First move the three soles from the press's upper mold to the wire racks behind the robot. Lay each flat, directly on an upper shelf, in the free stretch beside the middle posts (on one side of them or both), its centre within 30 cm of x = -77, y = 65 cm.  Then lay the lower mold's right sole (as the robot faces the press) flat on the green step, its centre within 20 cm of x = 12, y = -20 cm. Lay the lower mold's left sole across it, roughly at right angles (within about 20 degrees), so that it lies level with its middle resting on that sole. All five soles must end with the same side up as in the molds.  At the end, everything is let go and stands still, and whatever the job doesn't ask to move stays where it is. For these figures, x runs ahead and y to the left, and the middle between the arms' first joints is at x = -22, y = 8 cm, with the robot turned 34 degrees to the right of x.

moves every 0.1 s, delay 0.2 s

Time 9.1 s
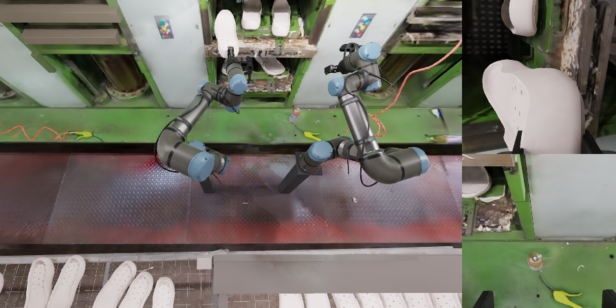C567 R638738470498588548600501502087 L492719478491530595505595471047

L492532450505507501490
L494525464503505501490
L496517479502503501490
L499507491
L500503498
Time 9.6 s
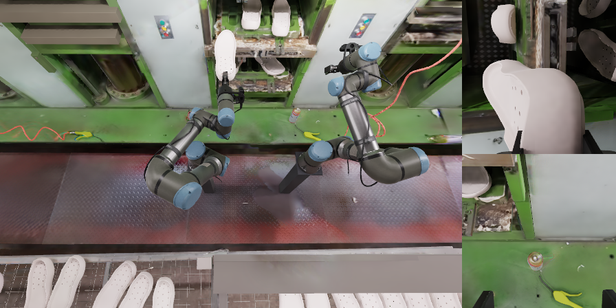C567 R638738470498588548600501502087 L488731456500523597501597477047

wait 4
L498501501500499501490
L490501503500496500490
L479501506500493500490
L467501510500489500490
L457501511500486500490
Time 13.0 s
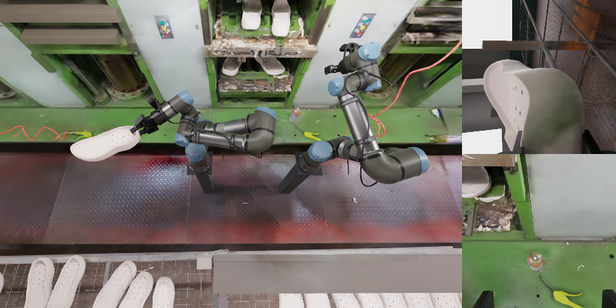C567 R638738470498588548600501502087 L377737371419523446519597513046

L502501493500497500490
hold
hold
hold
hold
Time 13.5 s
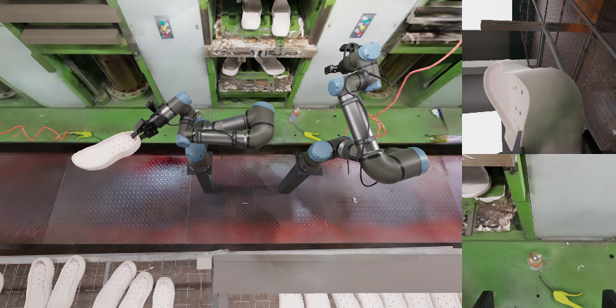C567 R638738470498588548600501502087 L378737368422523442518597514046

L499500499
L496500496500498499490
L492500489500495499490
L487500482500493499490
L483499474501491499490
L480500467501489498490
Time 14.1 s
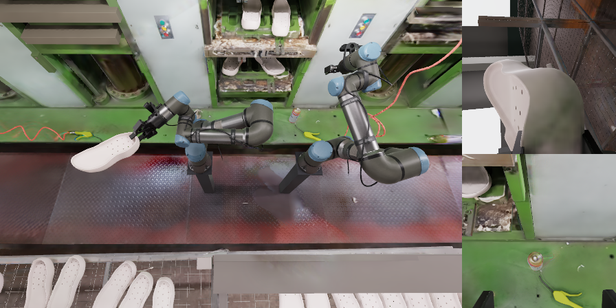C567 R638738470498588548600501502087 L376738364425524438518597515046

L479500458502487498490
L479502449501485498490
L481503439502484499490
L484506430502483498490
L490508420503482499490
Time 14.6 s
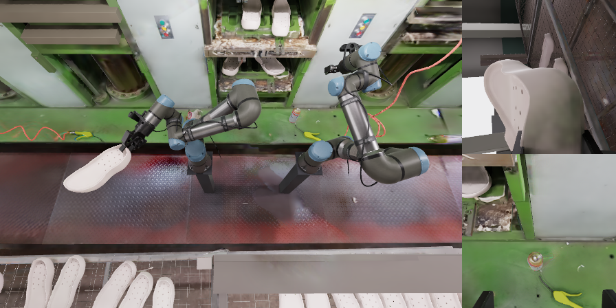C567 R638738470498588548600501502087 L366739345440527425518596520046

L498510413502481498490
L507513405503480499490
L519514400503479499490
L530517397503479500490
L543519398503480500490
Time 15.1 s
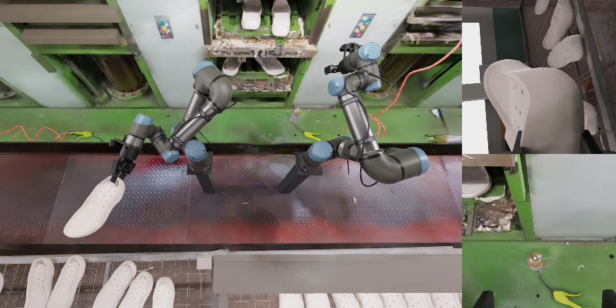C567 R638738470498588548600501502087 L366744305465532412512595530046

L555522400503480500490
L567522405503481501490
L576524412502481501490
L583524421502482501490
L586525431502483501490
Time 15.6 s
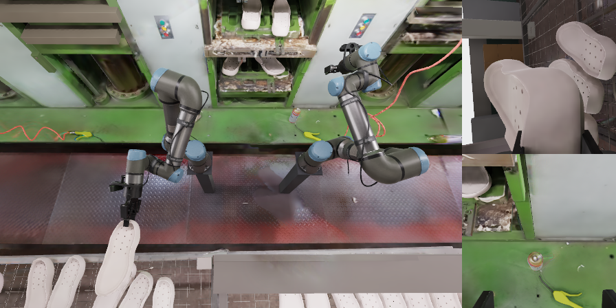C567 R638738470498588548600501502087 L390754261494536407501593536046

L587524442502484501490
L584523453501486501490
L578521463501487501490
L569518472500489501490
L558515480500491501490
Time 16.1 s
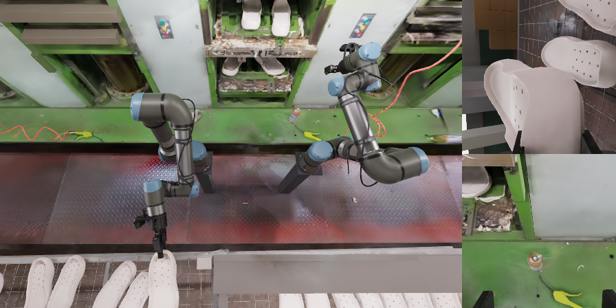C567 R638738470498588548600501502087 L427765235516539409491592538046

L544511487500494501490
L527506492500497501490
L512501496
L503499498
L500499500
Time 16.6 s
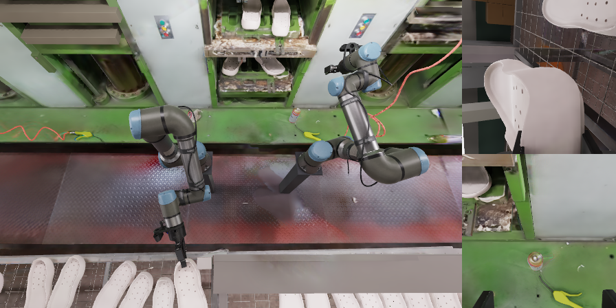C567 R638738470498588548600501502087 L445770228523540411486592537046

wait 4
L501506496501501499490
L504524489502506499490
L507546481503512499490
L510563479503516499490
L509566483503517499490
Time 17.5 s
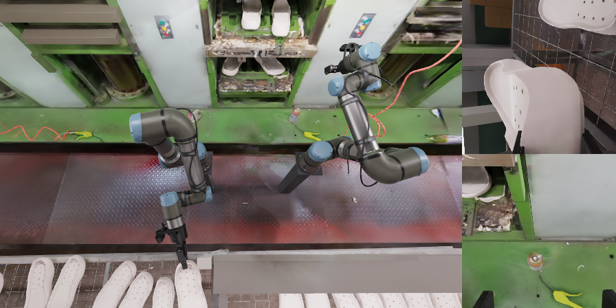C567 R638738470498588548600501502087 L446777225518541410490591539046

L508558491502516499490
L505538497501511499490
L503518500500505499490
L501505500
hold
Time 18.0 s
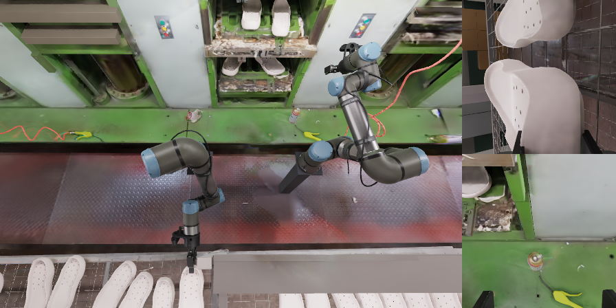C567 R638738470498588548600501502087 L449798221500543410500590543046

hold
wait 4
L500506500
L500518501499500500490
L500523502
L500516502
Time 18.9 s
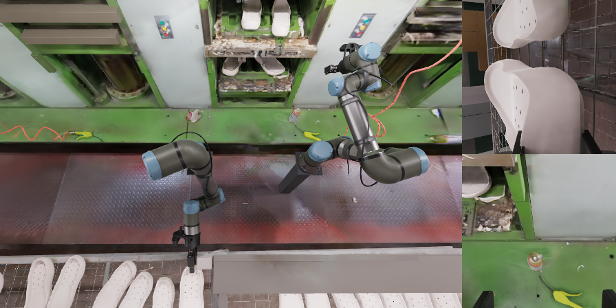C567 R638738470498588548600501502087 L449801221500542409500591542046

L500505501
hold
hold
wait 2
L500500500500500500515
L500500500500500500515
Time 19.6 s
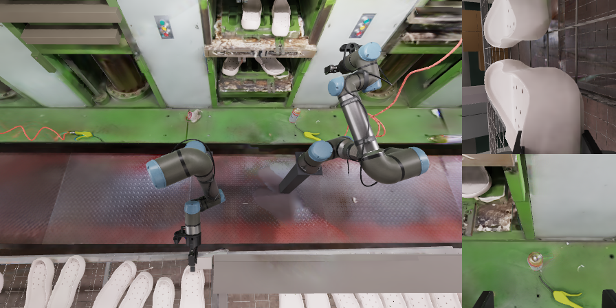C567 R638738470498588548600501502087 L449805221500542409500591542046

L500500500500500500515
L500500500500500500511
hold
hold
hold
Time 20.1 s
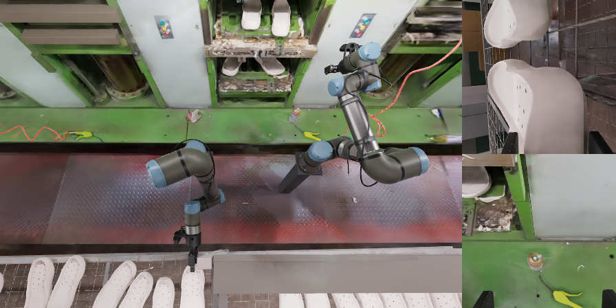C567 R638738470498588548600501502087 L449805221500542409500591542061

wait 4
L500497505
L500495511
L500492515
L500492515
L500492513
L500490509
L500486506
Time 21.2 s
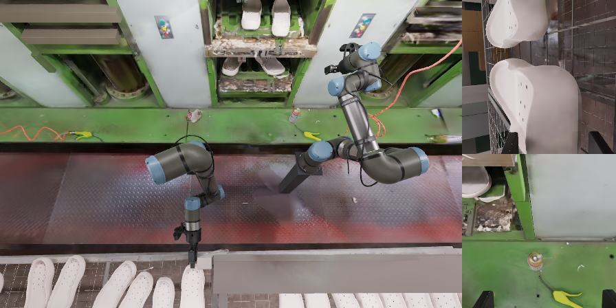C567 R638738470498588548600501502087 L450802227500542409500591542061

L499483504
L499483504
L500483503
L500483504
L500483504
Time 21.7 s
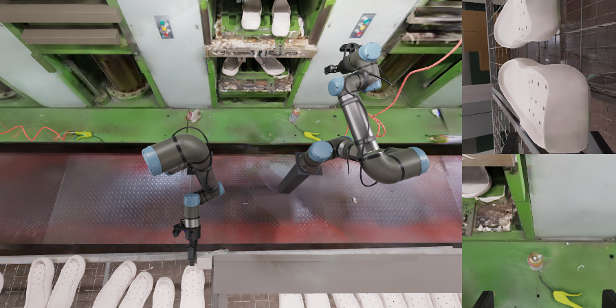C567 R638738470498588548600501502087 L449796229500542409500591542061

L499483504
L500488502
L500494501
hold
hold
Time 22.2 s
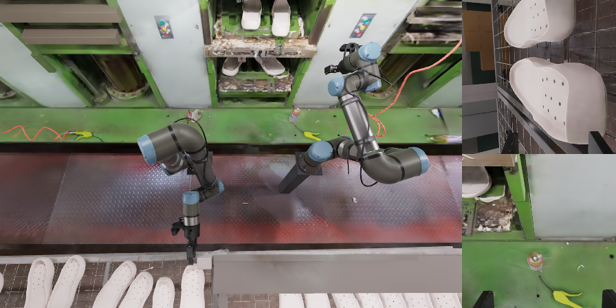C567 R638738470498588548600501502087 L449790230500542409500591542061

hold
L490496503500501498500
L465488512501504494500
L435478527502508488500
L416472543502510484500
L416472553501511482500
L430477554500509484500
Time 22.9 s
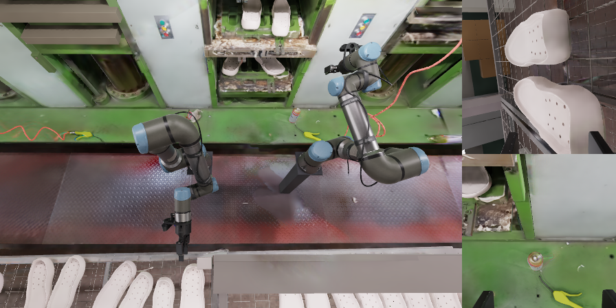C567 R638738470498588548600501502087 L431784238499544410514589543061

L455484540500507489500
L480493520500503495500
L495498505
hold
hold
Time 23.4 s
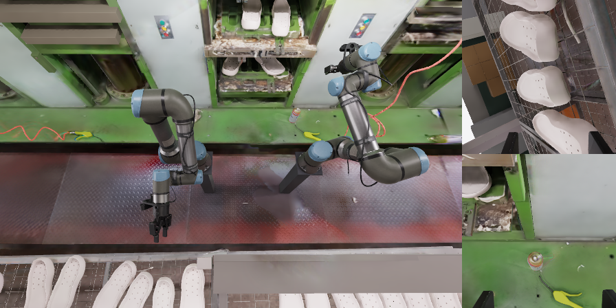C567 R638738470498588548600501502087 L413778254497544410532586541061

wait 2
L495501501500501500500
L482503503501504501500
L462505508502509502500
L440507515503515502500
L422509524503519503500
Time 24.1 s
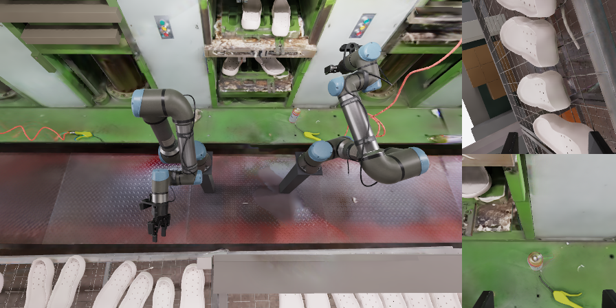C567 R638738470498588548600501502087 L407778255493545411533586540061

L408511535504523503500
L398512548506525504500
L392513562507528503500
L391514577508530503500
L394516592508532502500
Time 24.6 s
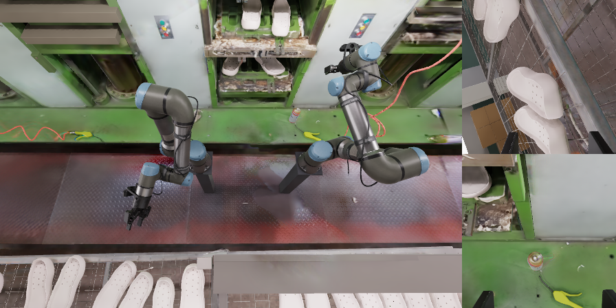C567 R638738470498588548600501502087 L366783274460550423542585533061

L400515607508533501500
L411516618508533501500
L424515626509532500500
L439515629509531499500
L454513628508529498500
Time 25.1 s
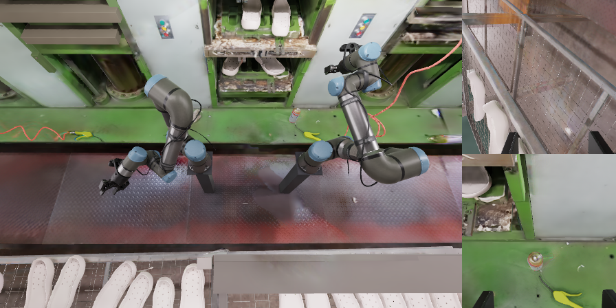C567 R638738470498588548600501502087 L324790323428557459554582519061

L468513623507527498500
L481511613506524498500
L490510600505521497500
L497508582504517497500
L500506561504513498500
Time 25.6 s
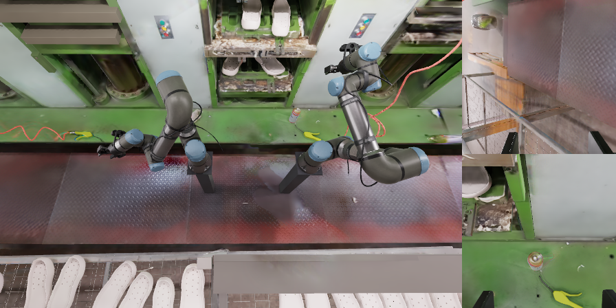C567 R638738470498588548600501502087 L311796377421562497562579504061

L501504538503508499500
L501502517501504500500
L500501504
hold
hold
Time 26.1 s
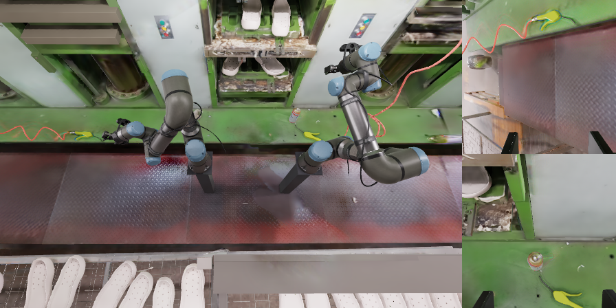C567 R638738470498588548600501502087 L312797394423563509563577499061

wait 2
R499499503501499499500
R495498512502495496500
R490495525505489491500
R482492538507483486500
R475487547509478481500
R466485555511475478500
